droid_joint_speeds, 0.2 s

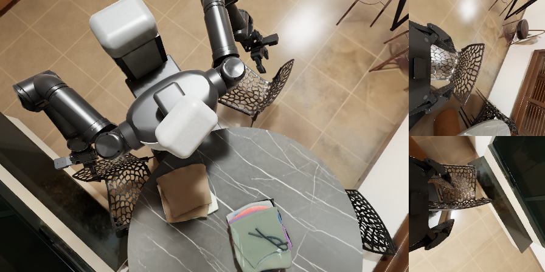R joints 97 -13 -31 -132 -122 -11 -37, -141 -510 43, -7 -31 -95, -97 25 -1, 92. L joints 94 19 35 -104 78 -7 -13, -87 625 59, 51 38 -77, 69 -71 10, 92. Camera 240 -35 1203, -15 10 -98, 55 84 0

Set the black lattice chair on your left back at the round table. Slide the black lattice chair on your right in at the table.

[0.00, 0.00, 0.00, 0.00, 0.00, 0.00, 0.00, 0.00, -0.25, 0.37, 0.19, 0.29, -0.98, -0.15, -0.61, 0.00]
